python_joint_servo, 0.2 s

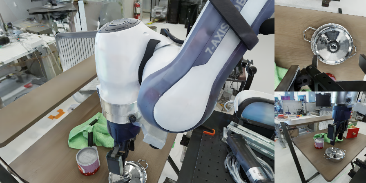R joints 17 16 3 -139 -4 155 14, 459 177 106, 0 0 -100, -18 98 0, 75. Camera 290 433 528, 39 -73 -56, -88 -47 0
arm.servo_j([0.304, 0.279, 0.053, -2.423, -0.066, 2.708, 0.244])
arm.gripper.move(0.075)

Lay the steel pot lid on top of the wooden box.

arm.servo_j([0.315, 0.378, 0.039, -2.401, -0.079, 2.787, 0.255])
arm.gripper.move(0.038)
